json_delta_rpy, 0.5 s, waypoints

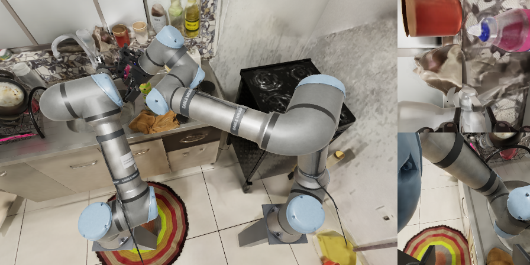R 441 288 412, -4 67 -75, 100 6 -1, 88. L 830 517 229, 90 33 -29, -27 -10 -96, 32. Camera -128 30 1039, 52 -3 -85, -3 -100 2

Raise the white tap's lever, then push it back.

{"right": {"position": {"x": -0.1, "y": -0.1, "z": 0.2}, "rotation": {"roll": -0.1, "pitch": 0.0, "yaw": 0.0}}, "left": {"position": {"x": 30.9, "y": 11.0, "z": -12.4}, "rotation": {"roll": 0.1, "pitch": 0.2, "yaw": 0.0}}}
